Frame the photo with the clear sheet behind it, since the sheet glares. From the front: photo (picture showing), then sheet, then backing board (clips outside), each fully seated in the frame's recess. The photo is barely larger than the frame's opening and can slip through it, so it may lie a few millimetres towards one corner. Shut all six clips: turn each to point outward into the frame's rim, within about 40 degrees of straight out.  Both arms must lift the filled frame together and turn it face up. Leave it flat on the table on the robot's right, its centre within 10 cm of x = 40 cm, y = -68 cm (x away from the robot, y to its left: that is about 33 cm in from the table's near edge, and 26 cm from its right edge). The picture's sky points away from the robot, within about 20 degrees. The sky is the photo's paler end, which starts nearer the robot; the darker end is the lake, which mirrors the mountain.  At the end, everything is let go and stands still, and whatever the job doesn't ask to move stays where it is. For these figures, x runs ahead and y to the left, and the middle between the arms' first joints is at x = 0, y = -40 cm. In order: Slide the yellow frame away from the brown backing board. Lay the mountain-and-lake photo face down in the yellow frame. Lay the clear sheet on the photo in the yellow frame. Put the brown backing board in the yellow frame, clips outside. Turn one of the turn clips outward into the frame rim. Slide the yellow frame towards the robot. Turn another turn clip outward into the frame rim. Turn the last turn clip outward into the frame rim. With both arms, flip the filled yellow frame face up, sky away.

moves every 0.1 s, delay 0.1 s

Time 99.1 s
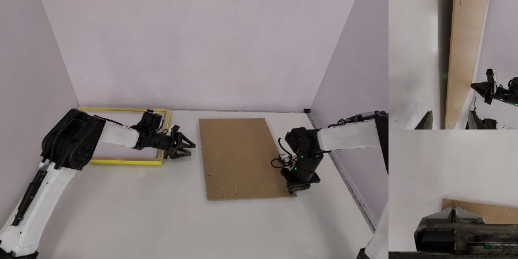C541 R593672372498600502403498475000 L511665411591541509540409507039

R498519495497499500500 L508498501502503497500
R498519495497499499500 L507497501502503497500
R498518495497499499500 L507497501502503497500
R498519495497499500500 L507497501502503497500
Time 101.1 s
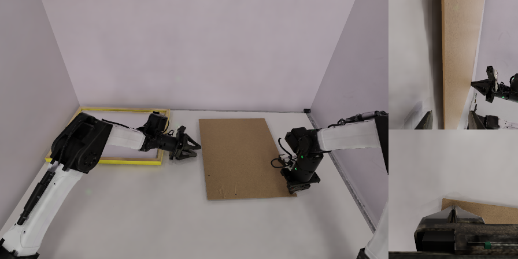C541 R593672372498600502403498475000 L516667411592538505538407502039

R498518495497498500500 L512505504498497498500
R498518495497498500500 L516503503498497500500
R498519495497499499500 L520503502498497501500
R498518495497499499500 L521503502497497501500
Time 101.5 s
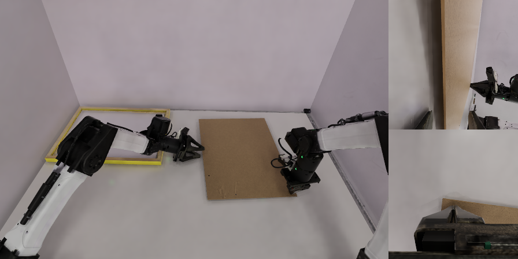C541 R593672372498600502403498475000 L521668411594534505534406501039

R498519495497499499500 L520504503497496502500
R498519495497499500500 L517504505496496502500
R498518495497498500500 L514505506496495503500
R498515495497498500500 L507500505496496501492
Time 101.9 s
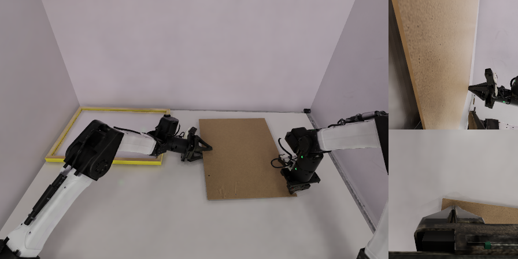C541 R593672372498600502403498475000 L528667411594533505533406500039

R498512495497499499500 L503492503496496499492
R498508495497499499500 L500484502496497496483
R498504495497499500500 L501476502497497493488
R498501495497499500500 L501469501499498491481
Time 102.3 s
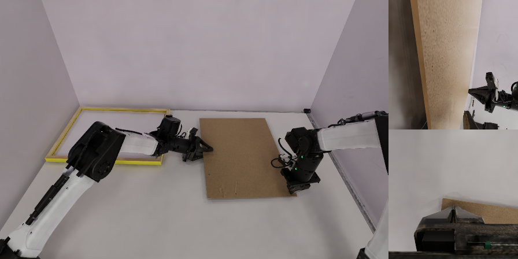C541 R594672372498600502403498475000 L529668412594534506534406503025

R498497495497499500500 L501465499500499490488
R498496495497499500500 L501463499500500490483
R498494495497499500500 L502461498501501490489
R498485496497499500500 L501466498499500493493
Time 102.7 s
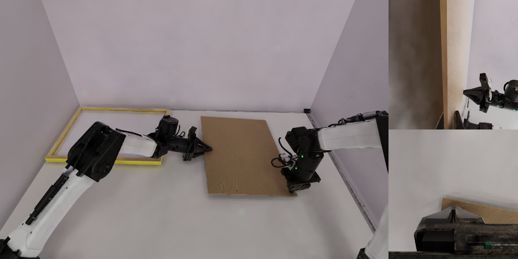C541 R594671372498600502403498475000 L529664413596526507526404502006

R498475496 L498481497498499498500
R497460498 L497489497
R497448501 L497489498
R497442500 L498489498
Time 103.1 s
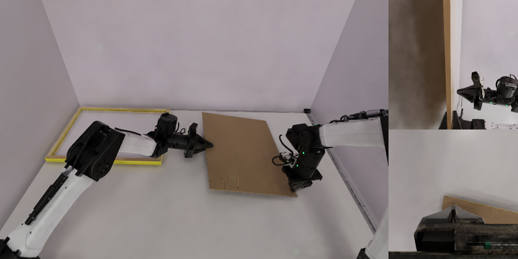C541 R594666372498600500403498475000 L530660413597522506522402501003

R498457496 L498489498
R508454494500495503500 L484472493498498498497
R518447493501491506500 L470455489498499496497
R531435498504489507500 L460440488505497494498
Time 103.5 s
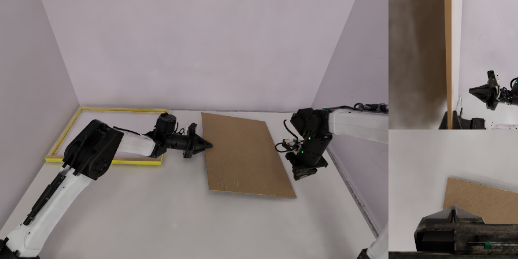C541 R593653373496600503404497474000 L528659410597522506522403503003

R541427504507488507500 L457430493512496493498
R545432502507487506500 L460425501523493492498
R529456496502487504500 L474432508525495491498
R529461494502487504500 L481428510532495491498
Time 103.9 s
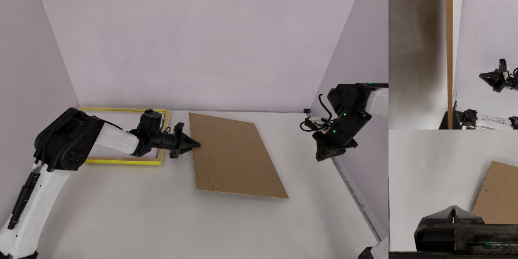C541 R607633377490599512405494469000 L516649404597524510524403507003

R532458495504486504500 L483431509535494493498
R541448501508485504500 L476435506537491495498
R546449503512484503500 L472433508539490497498
R539458502513480502500 L471429511542489497498
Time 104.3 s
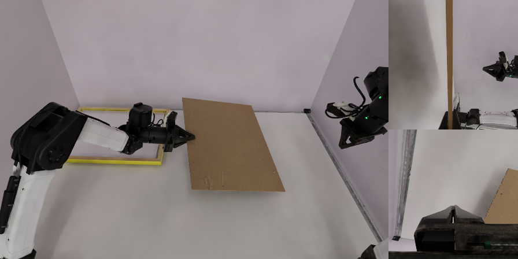C541 R620619379487597519408496461000 L511637402596521517523403489003

R518479498507482502500 L478440514536491496498
R504491499503486502500 L486453515528493496498
R494498499501490503500 L493467515521495495498
R493499501500493503500 L495476513515496496498
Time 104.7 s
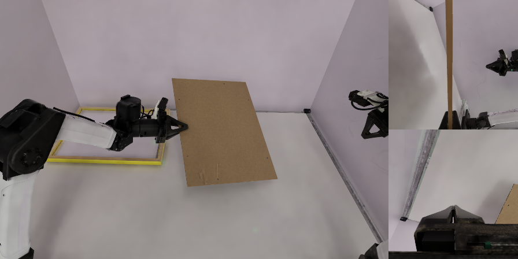C541 R628611379485595527413500451000 L506626402595517526525408470003

R494499501500495503500 L495477512514497496498
R495499501499497502500 L496476512513497495498
R496499501 L496476511512498495498
R498498501 L497478509511498496498
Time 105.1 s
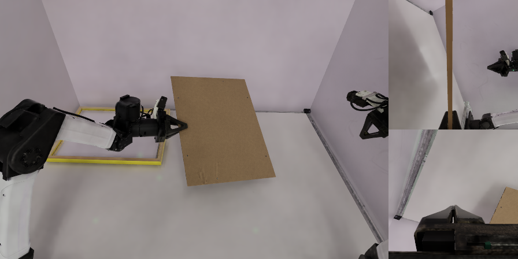C541 R627611379483595526415499448000 L505625404595516528526409466003

R498498501 L499482506508499496498
R498499500 L501485503506500497498
R499499500 L502488501504500498498
L502492501
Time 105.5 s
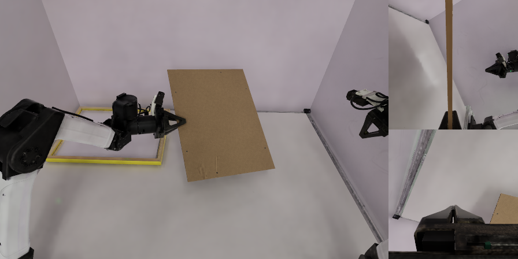C541 R627611379482595525415498447000 L504622406594512531524411460003

L502494500
L502495500
L502495500
L502496500
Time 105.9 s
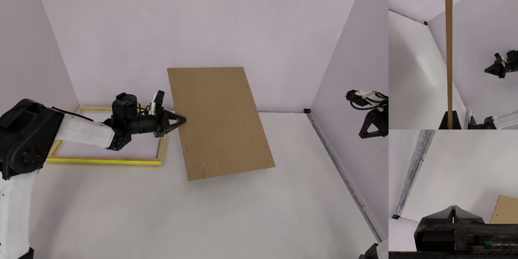C541 R627611379482595525415498447000 L504621406594511531523412459003

L501497499
L501499499
hold
L501502498
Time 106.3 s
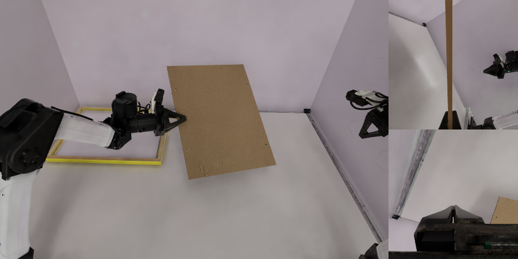C541 R627611379482595525415498447000 L504619406594510531523412458003

L501503499
L501503499
L501503499
L500502499
L500502500
hold
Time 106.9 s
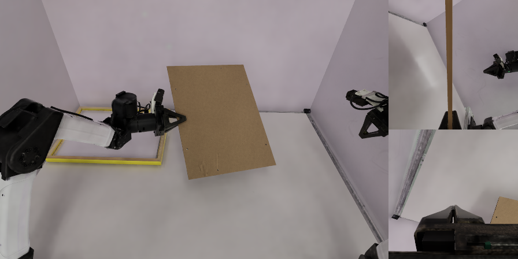C541 R627611379482595525415498447000 L504620406594510531523412459003

hold
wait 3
L488492495506498501498
L476484491513495502498
L470476488520492504498
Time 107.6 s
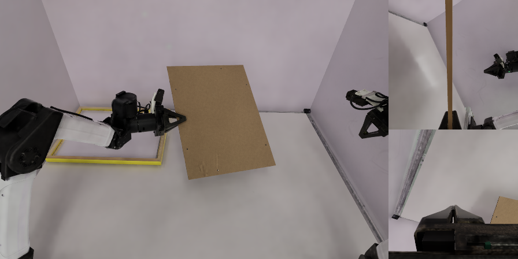C541 R627611379482595525415498447000 L503619406594510532524413458003

L467473490524490506498
L468476496526488508498
L469484500526487509498
L469494501523486512498
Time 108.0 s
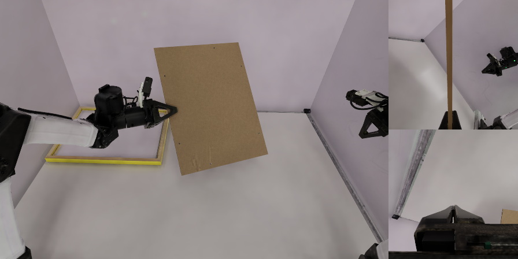C541 R627611379482595525415498447000 L496605401592505539530426440003

L469499501522485513498
L469502502521485514498
L469503502521485515498
L468505503520485516498
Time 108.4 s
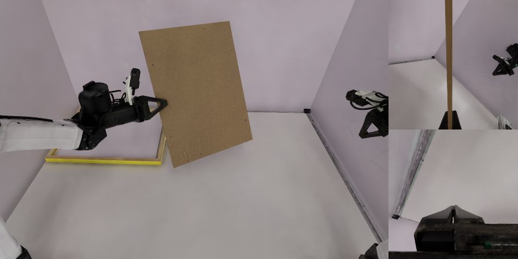C541 R627611379482595525415498447000 L489597399587502550543446428003

L468509503520484516498
L467513503519484517498
L467515504518484518498
L467516505518484519498
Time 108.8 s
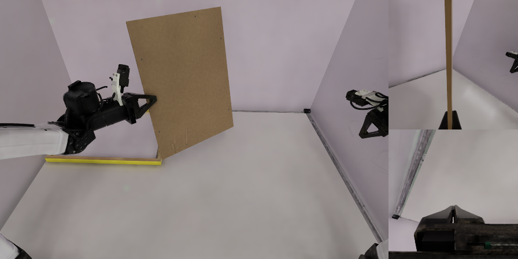C541 R627611379482595525415498447000 L481592397580500560557469424003

L467517506518484519498
L467520505517484520498
L467522505516484520498
L467524506516484521498
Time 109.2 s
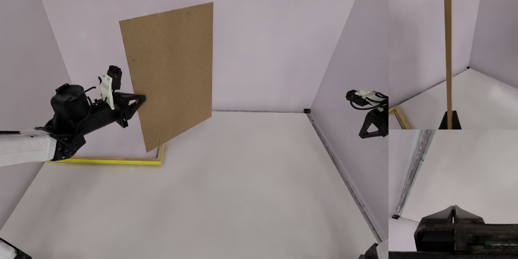C541 R627611379482595525415498447000 L473591396572499569569494428003

L467524506515484522498
L467525507515484522498
L468526506515484523498
L468528506514485523498
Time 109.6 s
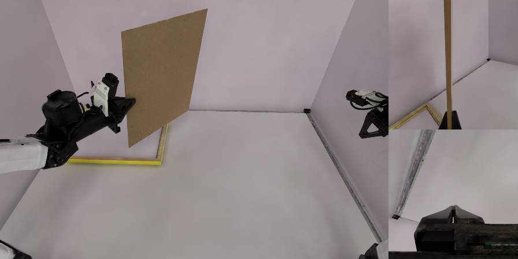C541 R627611379482595525415498447000 L466593396563500577576519438003

L468528506514485523498
L467527507514485524498
L467526507514485524498
L468527507514485524498
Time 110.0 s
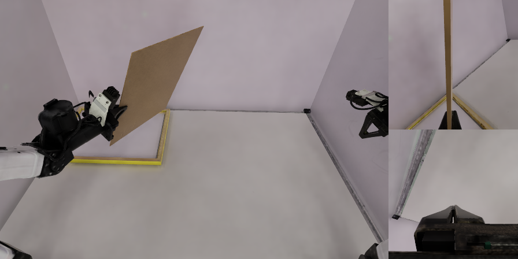C541 R627611379482595525415498447000 L459600397554504584575543450003

L468527507513485525498
L469529507512485525498
L469531508511486526498
L469534509509486526498
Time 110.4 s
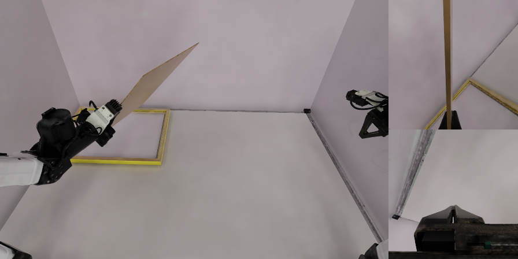C541 R627611379482595525415498447000 L452605397543505590567565464003

L469539510507486527498
L470545511505486527498
L471548511504486528498
L471549511503486528498
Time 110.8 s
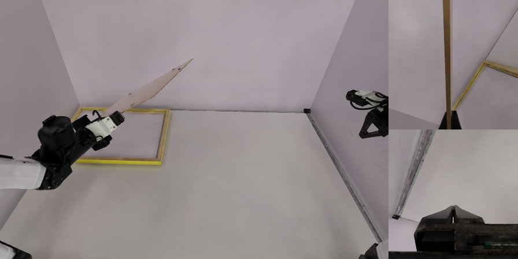C541 R627611379482595525415498447000 L446612399533507594551583476003

L471548510502486528498
L471546510502487527498
L472544509501487526498
L476537507501489520498
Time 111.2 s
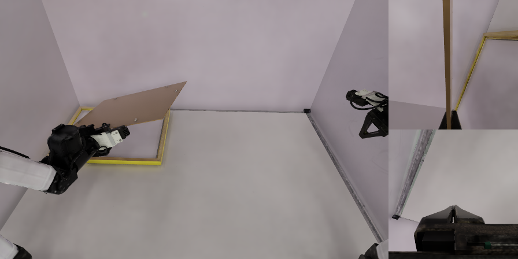C541 R627611379482595525415498447000 L440624403521513597529594481003

L477531507499491515498
L478524507499494511498
L479521508498495508498
L481520509498495506498
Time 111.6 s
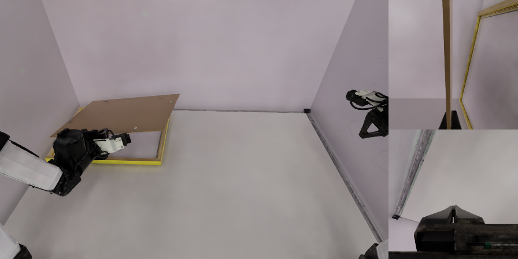C541 R627611379482595525415498447000 L436631405513516598515597482003

L486519509497496505498
L489516510498497504498
L489514510498497503498
L488515510498497503498
